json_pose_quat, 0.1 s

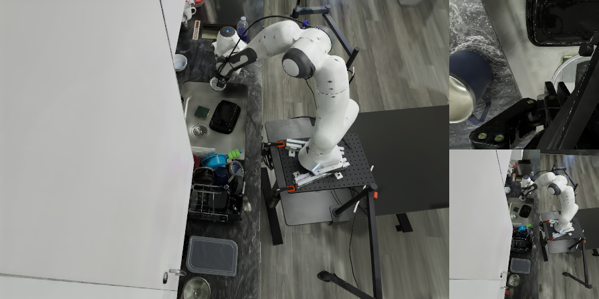R 414 -497 136, 7 -12 -99, 48 87 -7, 8. Camera 528 568 1369, -6 -45 -89, -99 11 1
{"arm": {"position": [0.414, -0.497, 0.136], "rotation": [0.048, 0.248, 0.966, -0.048], "gripper": 0.008}}

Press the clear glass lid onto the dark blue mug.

{"arm": {"position": [0.385, -0.562, 0.170], "rotation": [0.054, 0.371, 0.926, -0.035], "gripper": 0.000}}
